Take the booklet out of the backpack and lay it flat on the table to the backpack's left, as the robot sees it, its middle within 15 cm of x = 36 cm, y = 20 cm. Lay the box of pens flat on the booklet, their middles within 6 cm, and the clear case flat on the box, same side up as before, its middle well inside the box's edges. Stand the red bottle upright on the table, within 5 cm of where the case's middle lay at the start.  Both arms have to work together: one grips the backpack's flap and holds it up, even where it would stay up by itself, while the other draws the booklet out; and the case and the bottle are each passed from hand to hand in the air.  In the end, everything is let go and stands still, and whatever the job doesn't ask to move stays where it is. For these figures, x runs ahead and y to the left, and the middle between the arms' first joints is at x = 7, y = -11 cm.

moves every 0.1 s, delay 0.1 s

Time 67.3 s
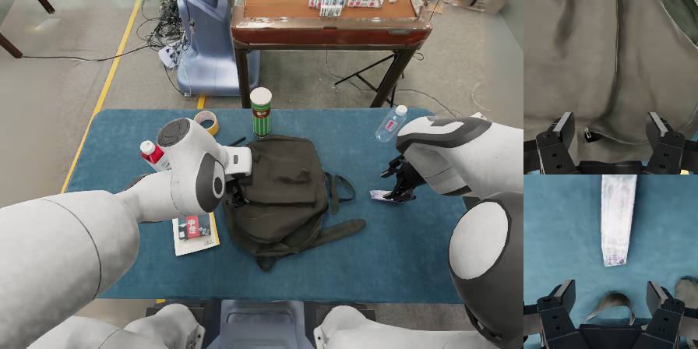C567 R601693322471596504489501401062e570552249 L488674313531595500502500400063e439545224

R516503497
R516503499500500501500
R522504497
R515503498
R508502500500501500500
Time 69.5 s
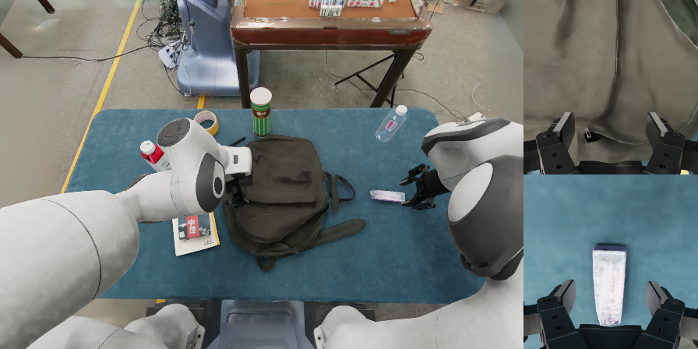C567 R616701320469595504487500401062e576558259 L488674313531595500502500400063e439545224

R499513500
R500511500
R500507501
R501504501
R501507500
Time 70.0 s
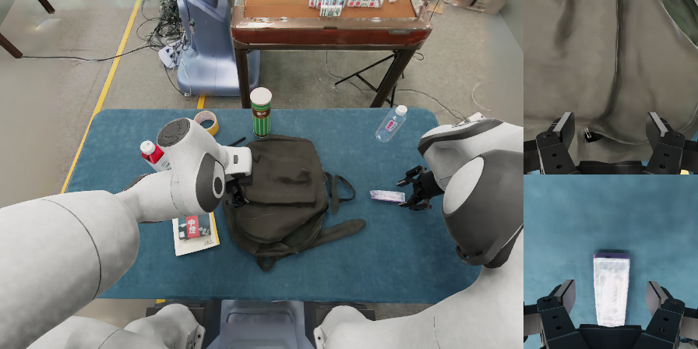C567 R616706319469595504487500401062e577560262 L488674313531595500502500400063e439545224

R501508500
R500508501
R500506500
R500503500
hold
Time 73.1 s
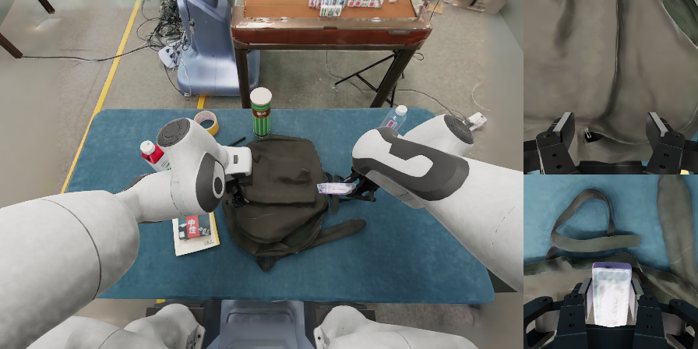C567 R561678316469595501497500400031e563545224 L488674313531595500502500400063e439545224

R466496499500499500490
R466497498
R466497497500499500490
R465497498
R465496498500499500490
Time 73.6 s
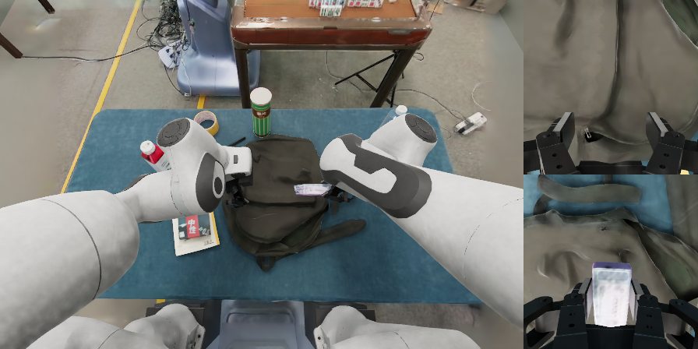C567 R543676315469595500499500400031e560545221 L488674313531595500502500400063e439545224

R466497498
R466497498500499500490
R465497498
R465497498500499501490
R466499499
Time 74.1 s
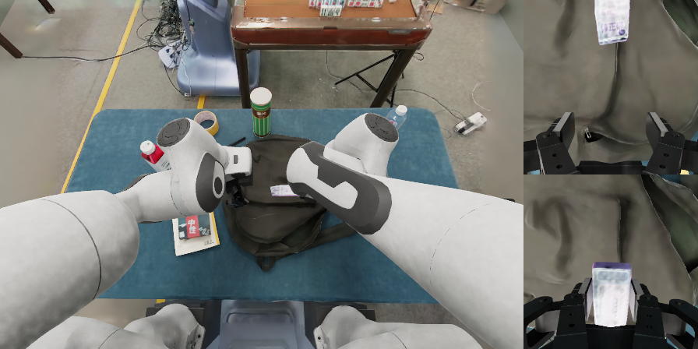C567 R525674314469595500501501400031e558545221 L488674313531595500502500400063e439545224

R466500500
R479501501
R481500501
R483500501
R477501500
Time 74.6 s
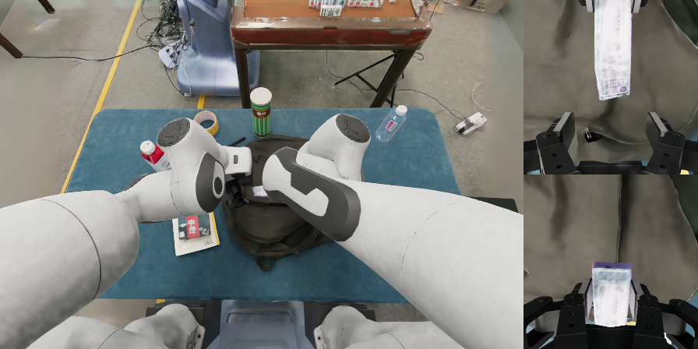C567 R513674314469595500502501400031e556545223 L488674313531595500502500400063e439545224

R485502500
R491501501
R491500501
R487500500
R489501500
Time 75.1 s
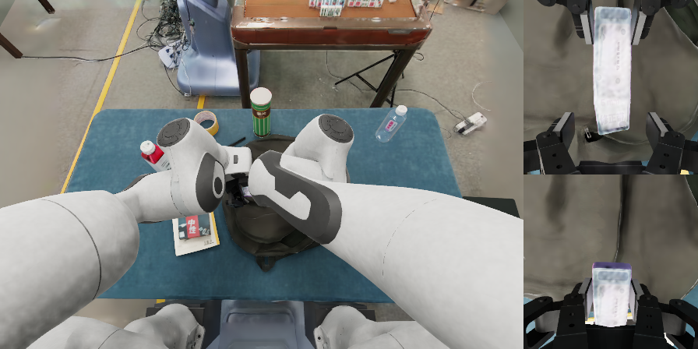C567 R506674314469595500502501400031e555545224 L488674313531595500502500400063e439545224

R492501501
R492501501
R491501500
R492501501
R495500501
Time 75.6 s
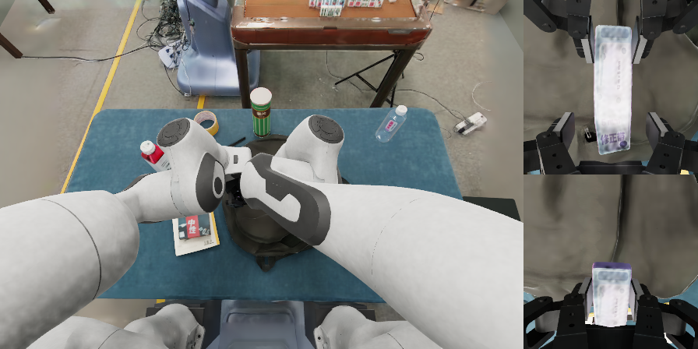C567 R503674314469595500502501400031e554545225 L488674313531595500502500400063e439545224

R498501501
hold
hold
L500500500500500500460
L500500500500500500460
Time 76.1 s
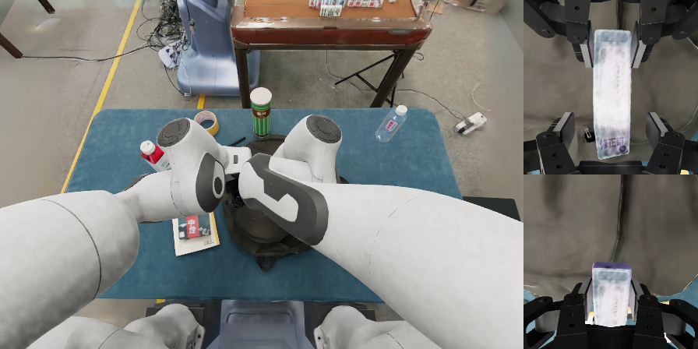C567 R502674314469595500501500400031e554545226 L488674313531595500502500400060e439545224

L500501500500500500460
L500501500500500500460
L500501500500500500460
L500500501500500500467
L500500501500500500471
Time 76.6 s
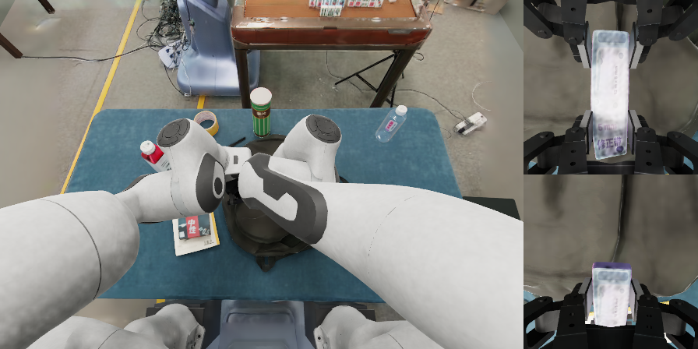C567 R502674314469595500501501400031e553545226 L488675313531595500502500400029e439545224

L500500501500500500471
R500500499499499500540 L500500501500500500471
R500500499499499500540
R500500499500499500540 L488500501
R500500501501500499540 L475500499
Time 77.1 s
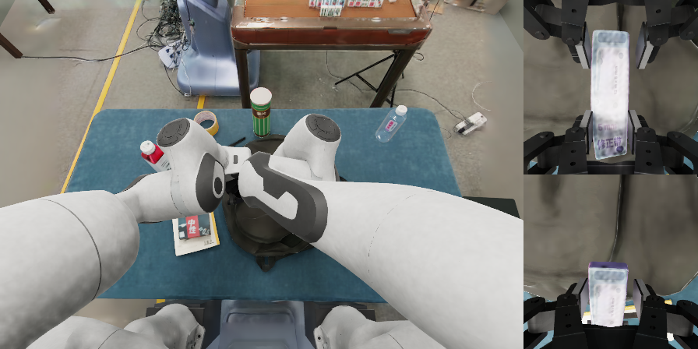C567 R502674314469595499502500400048e553545226 L487675314531595501502500400029e439545224

R501500500500500499537 L464501496
R501500500500500500529 L464500494
R500498501500500504521 L467503492
R500498501500500508512 L467507491
R500497499499500513500 L467510489
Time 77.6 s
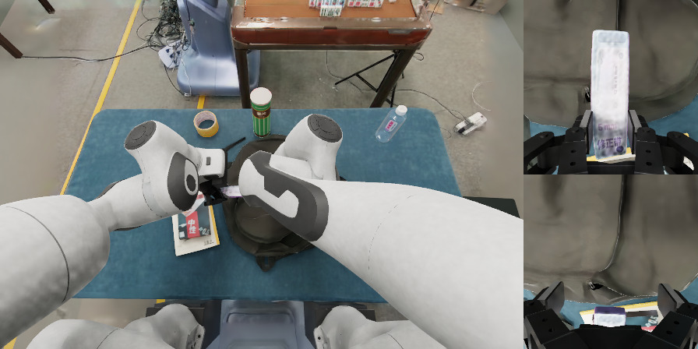C567 R502674314464593499502500400085e554545226 L469677312531595501502500400029e436545221

R500497499499500516500 L468510488
R499496499500500518500 L468510488
R499496500500500518500 L468510488
R498497499500500517500 L468510489
R499497500500500517500 L468510489
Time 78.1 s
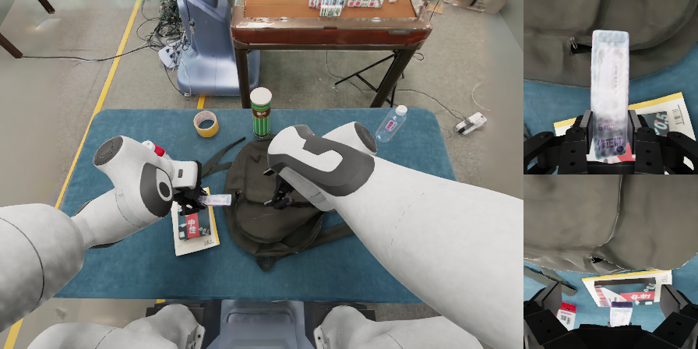C567 R502672314438578499501500400085e556546228 L452682307531595500502500400029e433545220

R499498501499500517500 L468510489
R500498501499499517500 L469512489
R500498502500499517500 L474519491
R499497501500500516500 L480523493
R500499500500500510500 L490518497
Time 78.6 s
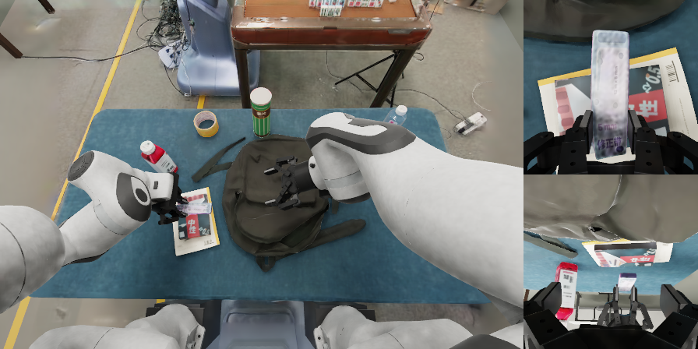C567 R502670314417556498502500400085e557547234 L438690303530595500502500400029e432545224

R499499500500500506500 L496514500
R498498501500500506500 L499513501
R499499501499500506500 L497517499
R502501501499500505500 L498514499
R500500501500500504500 L500508501
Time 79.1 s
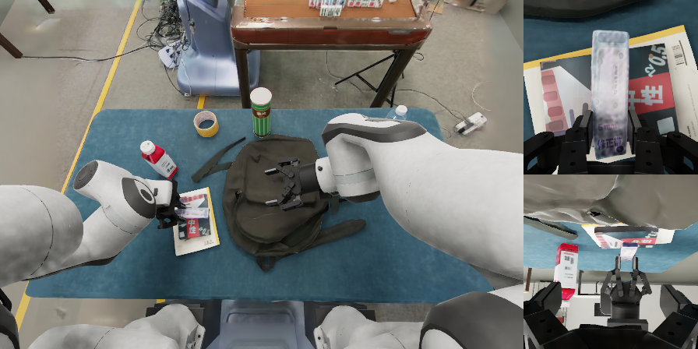C567 R502670314412547498502499400085e557547238 L435698303530595500502500400029e432546234

L500507500
L500508499
L501507500
L501507500
L501507500
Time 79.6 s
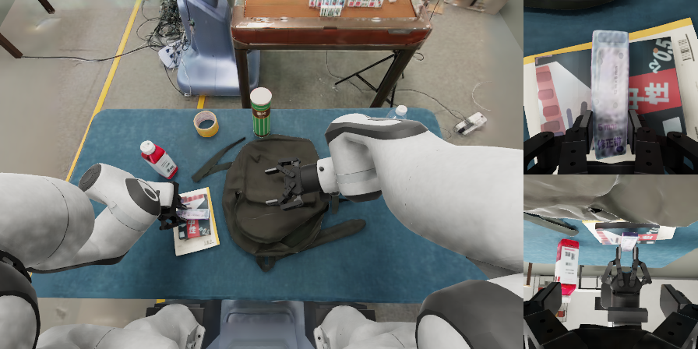C567 R502669314411545499501500400085e557548240 L435701303530595500502500400029e433547239

L501505499
L502501500
L502498500
L502499500
L502499499
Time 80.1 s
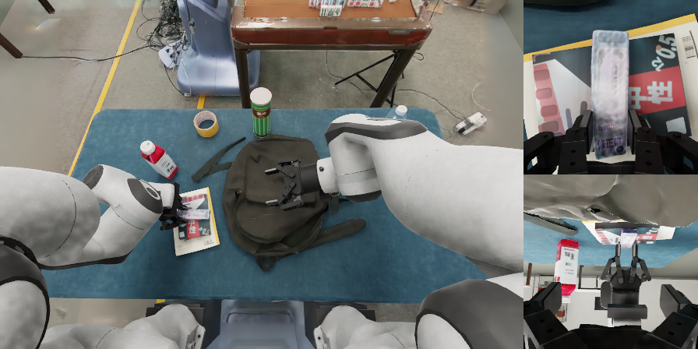C567 R501670314411545499501500400085e557548240 L435703303530595500502500400029e433548241

L502499499
hold
hold
hold
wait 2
L500500500500500500540
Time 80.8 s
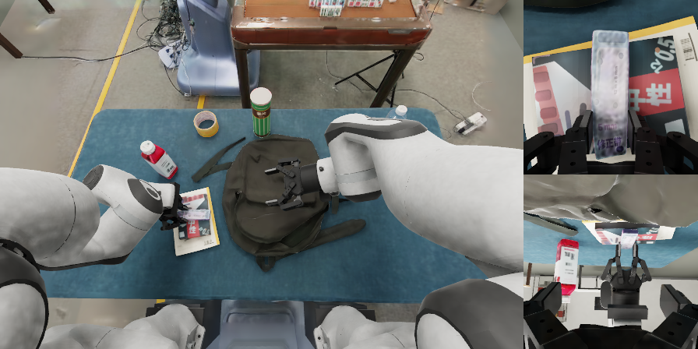C567 R501670314411545499502500400085e557548240 L435702303531595500502500400029e433548240

L500500500500500500540
L498487502500500499540
L496474504500499499540
L489467509502494497540
L484471511504490494532
